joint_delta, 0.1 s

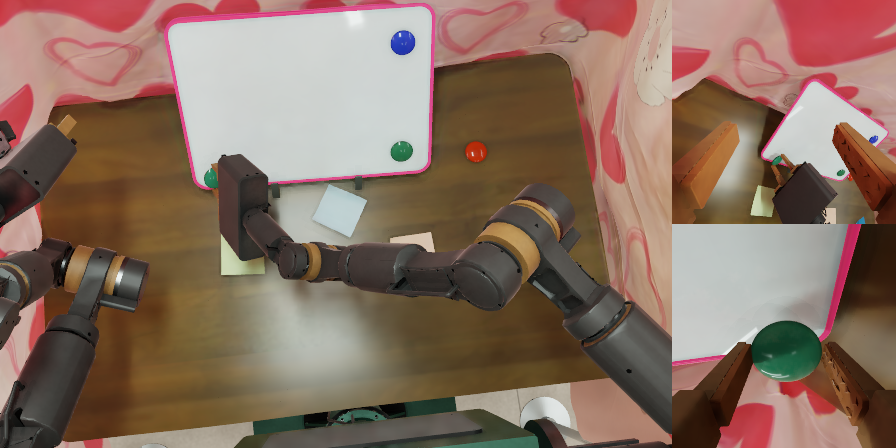R joints 0 128 112 59 39 -26 73, 478 193 83, 62 43 -66, -77 15 -62, 39. L joints -143 -99 111 -139 -6 143 -58, 480 346 372, 73 -19 -65, 21 -84 49, 53. Camera 199 24 1132, 17 -2 -98, -11 -99 0

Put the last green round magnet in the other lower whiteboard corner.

R471504512481521444441497 L500500500500500500500499
